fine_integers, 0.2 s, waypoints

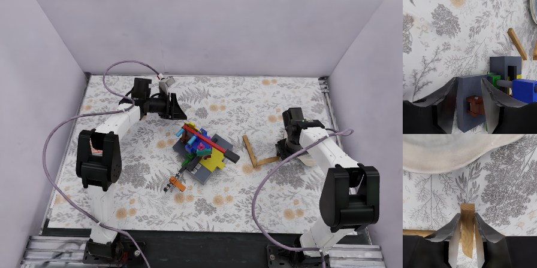R 346 -285 51, 11 -23 -97, -96 -29 -4, 17. L 499 104 88, 31 -80 -51, -47 -60 65, 32. Camera -5 10 909, 46 2 -89, 2 -100 0
34561,-28548,5138,24113,-17924,3384,1728,49908,10360,8789,21430,-3725,6365,3201

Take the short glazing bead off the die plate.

34292,-28819,2843,23640,-17859,3127,0,49912,10370,8759,21448,-3724,6364,3278
